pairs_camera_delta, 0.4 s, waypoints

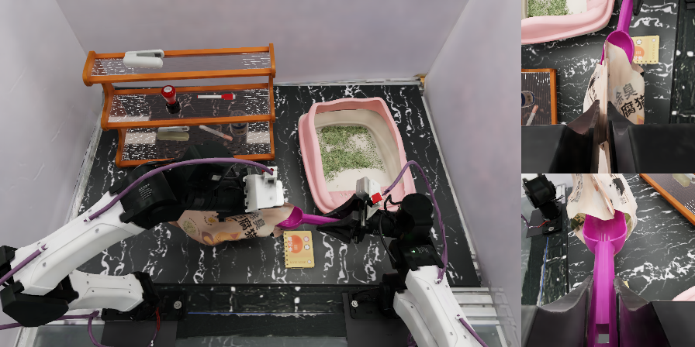R 145 112 814, -98 -15 16, 21 -76 61, 20. L -15 56 713, 73 10 67, 7 97 -22, 6. Camera 934, -1 -51 -86

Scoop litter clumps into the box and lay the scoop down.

R: position x=+11 y=+7 z=-8 rotation rx=+1.7 ry=+1.9 rz=+0.1 grip=-20 | L: position x=-25 y=-1 z=+3 rotation rx=-2.7 ry=+4.5 rz=-3.1 grip=-6
